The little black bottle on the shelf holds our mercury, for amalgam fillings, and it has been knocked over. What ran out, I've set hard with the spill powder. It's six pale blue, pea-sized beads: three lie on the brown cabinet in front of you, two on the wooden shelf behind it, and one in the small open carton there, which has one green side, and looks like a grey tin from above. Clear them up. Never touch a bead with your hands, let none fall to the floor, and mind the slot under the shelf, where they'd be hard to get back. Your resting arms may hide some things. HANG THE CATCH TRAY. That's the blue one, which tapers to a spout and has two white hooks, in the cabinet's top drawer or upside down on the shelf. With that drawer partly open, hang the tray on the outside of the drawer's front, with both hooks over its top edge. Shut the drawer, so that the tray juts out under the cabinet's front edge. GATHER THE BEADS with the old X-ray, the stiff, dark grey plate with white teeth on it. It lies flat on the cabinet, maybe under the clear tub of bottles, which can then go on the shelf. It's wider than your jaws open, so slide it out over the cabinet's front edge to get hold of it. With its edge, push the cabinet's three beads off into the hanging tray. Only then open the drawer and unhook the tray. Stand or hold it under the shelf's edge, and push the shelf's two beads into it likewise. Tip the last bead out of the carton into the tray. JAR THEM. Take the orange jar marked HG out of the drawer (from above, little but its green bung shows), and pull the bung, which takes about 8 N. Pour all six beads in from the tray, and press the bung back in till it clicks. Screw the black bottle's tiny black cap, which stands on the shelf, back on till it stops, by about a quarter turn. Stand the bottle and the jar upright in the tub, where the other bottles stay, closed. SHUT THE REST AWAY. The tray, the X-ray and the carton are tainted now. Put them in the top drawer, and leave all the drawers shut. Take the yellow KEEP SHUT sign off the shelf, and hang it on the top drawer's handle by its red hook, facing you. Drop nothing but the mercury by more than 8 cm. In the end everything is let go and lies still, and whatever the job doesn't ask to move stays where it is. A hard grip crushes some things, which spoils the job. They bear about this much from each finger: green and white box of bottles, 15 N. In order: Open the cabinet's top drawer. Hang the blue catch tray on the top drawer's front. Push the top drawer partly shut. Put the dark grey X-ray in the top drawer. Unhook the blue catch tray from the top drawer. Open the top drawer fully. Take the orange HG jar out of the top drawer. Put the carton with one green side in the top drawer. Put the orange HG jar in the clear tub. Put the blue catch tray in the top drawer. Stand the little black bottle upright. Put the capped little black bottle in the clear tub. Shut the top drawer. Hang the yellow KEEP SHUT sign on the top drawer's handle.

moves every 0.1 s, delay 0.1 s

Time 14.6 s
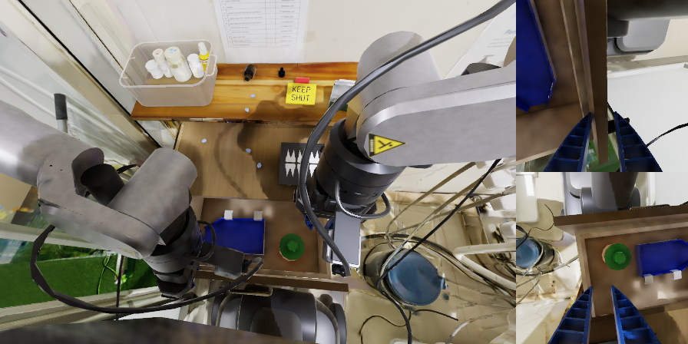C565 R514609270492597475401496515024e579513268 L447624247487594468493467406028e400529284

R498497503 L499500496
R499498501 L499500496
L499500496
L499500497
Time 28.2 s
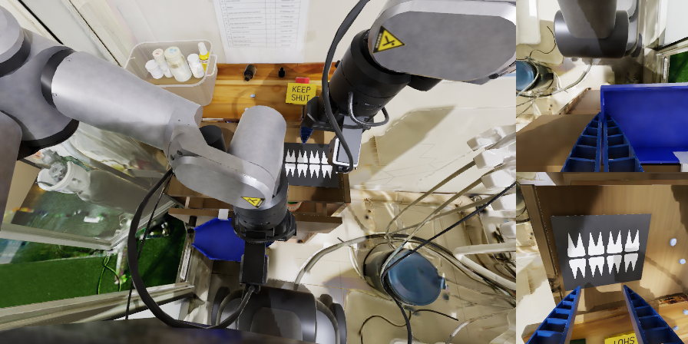C565 R518606318482598507402481511055e581523269 L487626264497596474400499508003e429531293

R492510523 L503501513
R497505510 L504501515
R500501503 L505501518
L505501519
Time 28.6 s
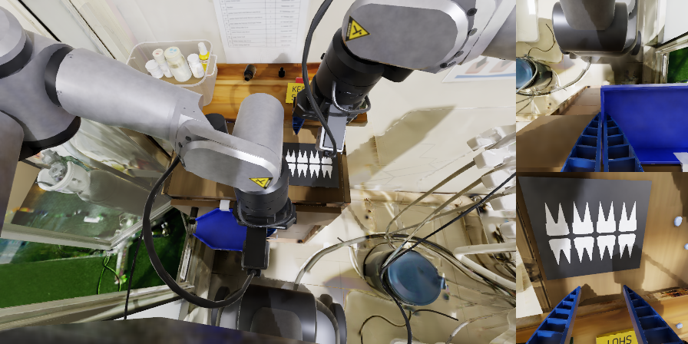C565 R515609325482598508402481511055e575526273 L487626270497596474400499508003e429531293

L505501516
L505501513
L505501511
L505501510
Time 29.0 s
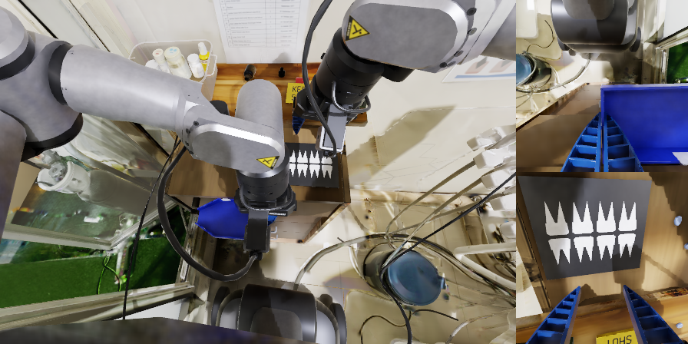C565 R515609325482598508402481511055e575526273 L488626276496596474400498508003e430532293

L505501506
L505501506
L505501507
Re499494500 L505501509
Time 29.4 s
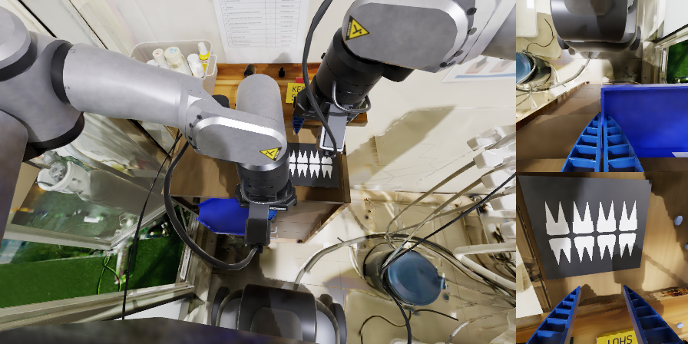C565 R515609325482598507402481511055e575526273 L488626278496596474400498507003e430532293

Re499494500 L505501506
R502499502 L505501503
L505501501
L505500501
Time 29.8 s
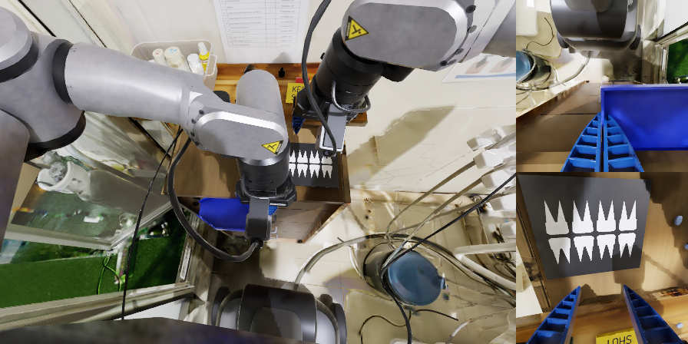C565 R515609325482598508402481511055e574525273 L488626280496597474400498507003e430532293

L505501501
L505501501
L505501501
L505501501
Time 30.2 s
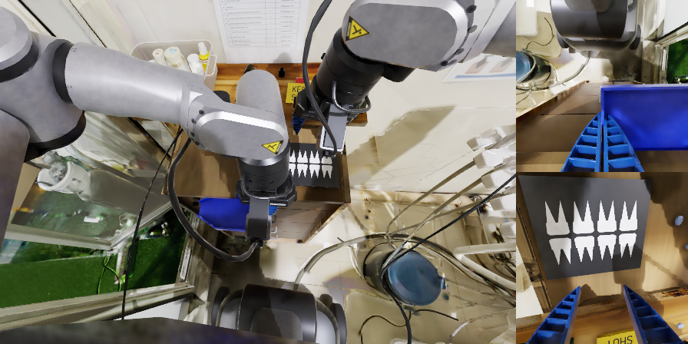C565 R516609325482598507402481511055e574525273 L488626280496597474400498507003e430532293

L505500501
L505500501
L505501501
L505501501
L505501501
L505501501
L505500499501500498518
L504500497501500498518
L503485501500500499512
L500470506
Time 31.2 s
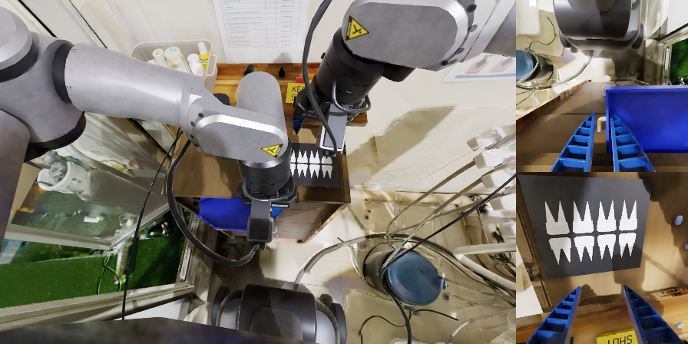C565 R516609325482598507402481511055e574525273 L489625279497597474400499507019e430532293

L502463511
L501478508
L488484508500498500500
L474484507499496502500e480481495
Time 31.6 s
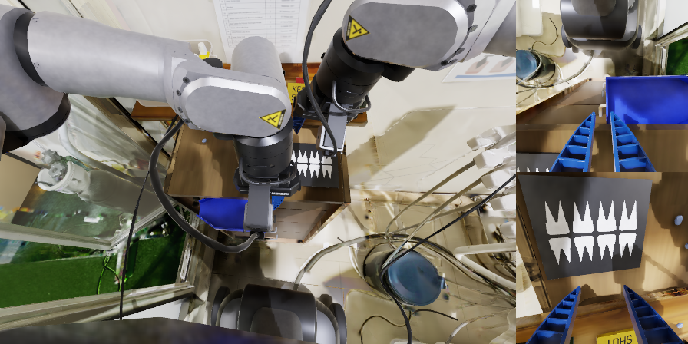C565 R516609325482598507402481511055e574525273 L489615282498597474400499507019e428526292

L472482508499495502500e480479494
R500505500500500495500 L470489507499495503500
R501509500499500490500 L465495505498495504500
R498511499498499488500 L462497503498495504500
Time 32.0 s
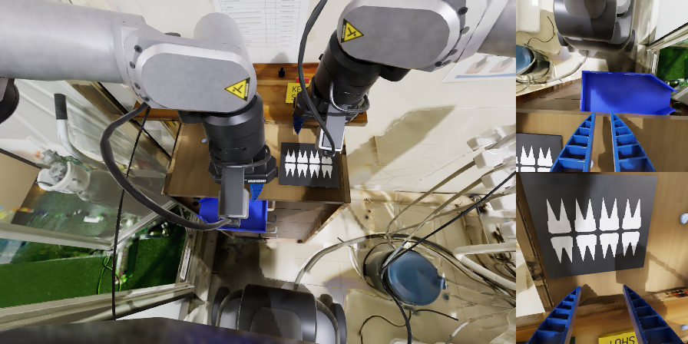C565 R516610326487599507402486511055e572525274 L477609285496596472400496499019e420520290

R499507500499499492500 L476499501499496502500
R499506500500499495500 L477499501498496502500
R501508500500500495500e488496503 L470498502498495502500e483489491
R499510499500500495500e485496504 L462497504498494503500e479487488
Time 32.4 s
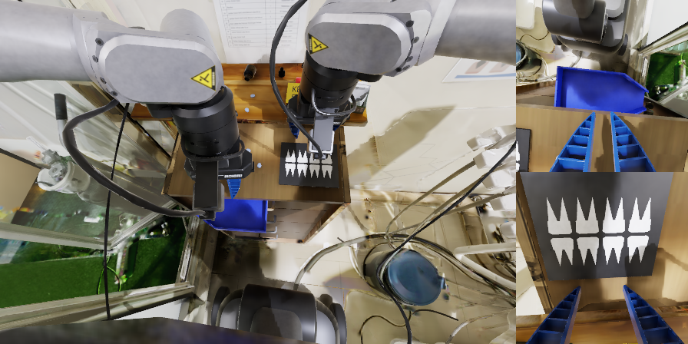C565 R516613326497600506401497511055e565525277 L466608287495595470401492493019e412518288

R500506501500500497500 L476497503499497503500
R499503494 L477498502499497503500
R499503487 L470497504498495503500
R499503481 L462497504498493503500
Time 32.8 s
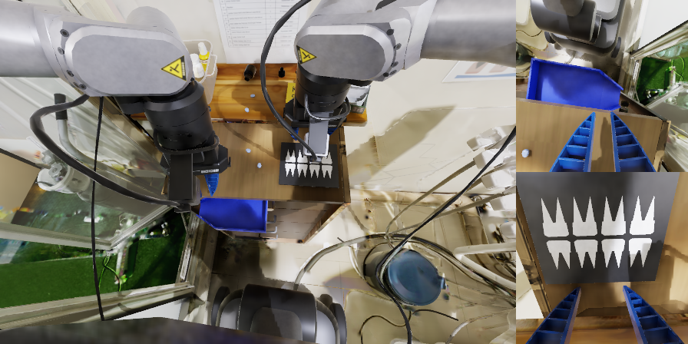C565 R516615326500600506401500511055e562524278 L457607288493595468401489489019e406515285

R499503486 L477499502499496502500
R499503486 L476498502498496502500
R499503482 L469497503498495503500
R499503479e504492498 L462497504498493504500
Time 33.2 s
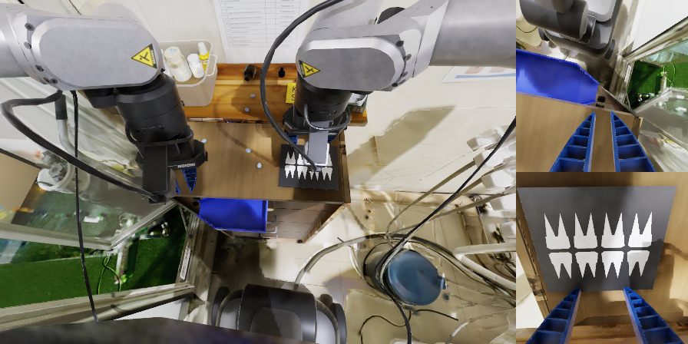C565 R515615320500600506401499511055e565522277 L443606290492593465403485481019e399515281

R499503485e501493499 L477499502499497502500
R500503485 L477499503498496502500
R500503481 L469498503498495503500
R499503478 L462497504498493503500
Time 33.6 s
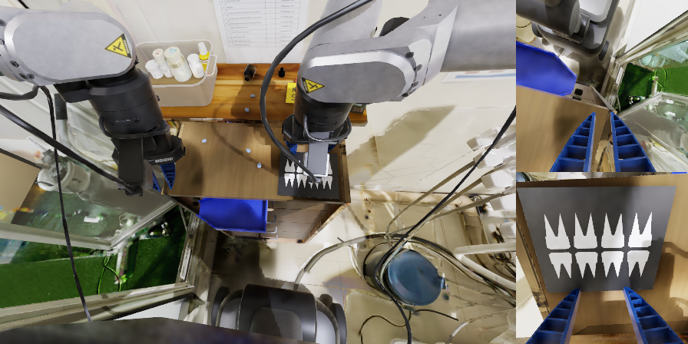C565 R514615315500600507401499511055e566520276 L432605292491592463405481476019e394514278

R500503485 L476498502499496502500
R500503485 L477499502498496502500
R500503482 L469498502498495503500
R499503478 L462497503498493504500
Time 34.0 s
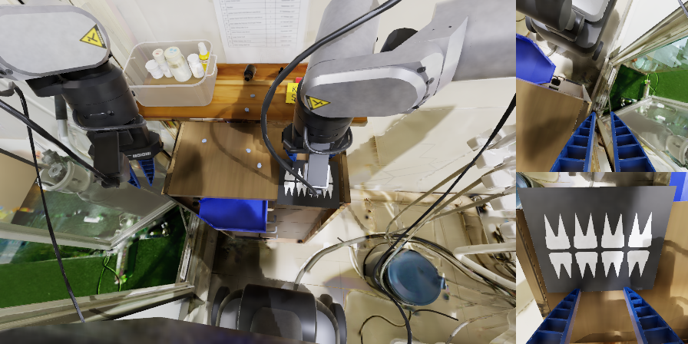C565 R514615310500600507401499511055e568518275 L421604294490591460407477470019e390514275

R499503485 L477498502499496502500
R503488490499499502500 L492500500
R507474492500500505500 L498501499
R506472498501501505500 L498501499
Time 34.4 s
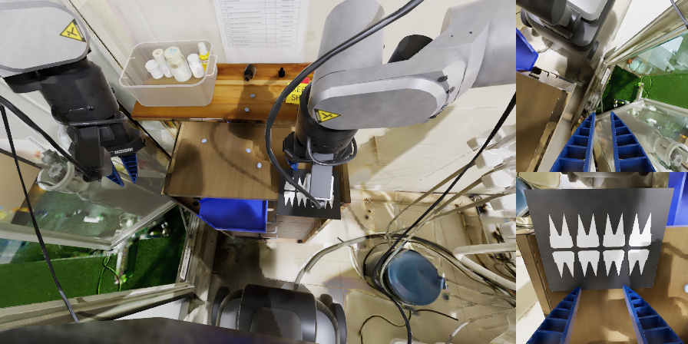C565 R515612305498600505401498511055e572517273 L413603295490591459409474466019e388514273

R508485491502501510500
R511495484502501516500
R516500478501502519500
R515500478502503519500
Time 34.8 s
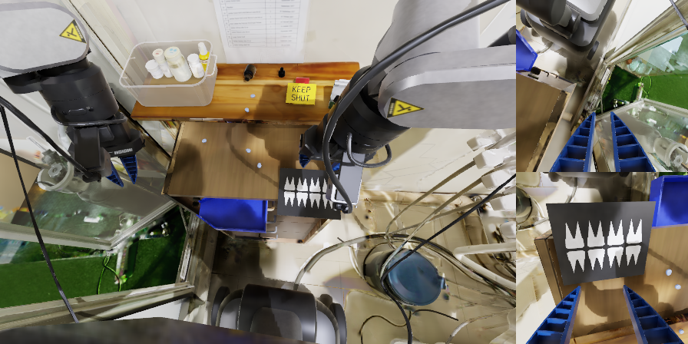C565 R518606301480598509403479512055e586514263 L413603295490590459410474466019e388514272

R516499478502503519500
R516499478501502519500
R517500479501503519500
R516501479501504518500
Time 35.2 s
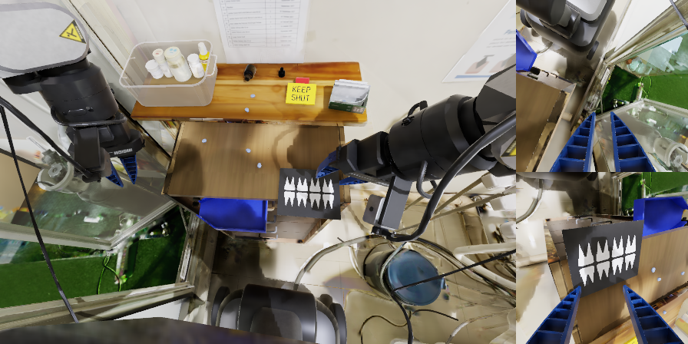C565 R522605294457589513411455512055e602516245 L413603295490590459410474466019e388514272

R517501478500504518500
R517500479500503519500
R517504481501504519500
R516507482501504518500e507506473
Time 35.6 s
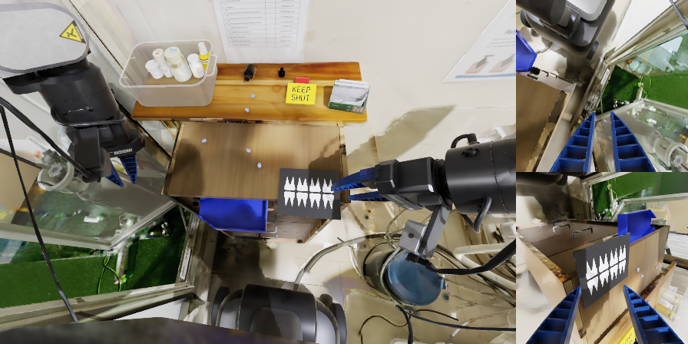C565 R527603285433572517429431512055e609516226 L413603295490590459410474466020e388514272

R514508486501504513500e505506481
R511506492500504507500e503503489
R506511492498503505500
R500512493500501506500
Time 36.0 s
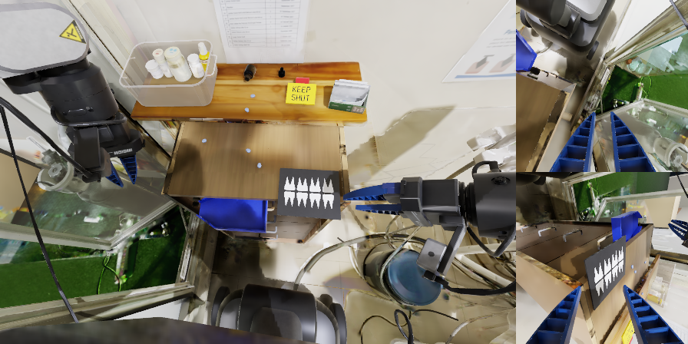C565 R531605281424561522440421513055e611518220 L413603295490590459410474466020e388514272

R500515491499501506500
R500512493499500505500
R500510494500500504500
R500508496500501503500
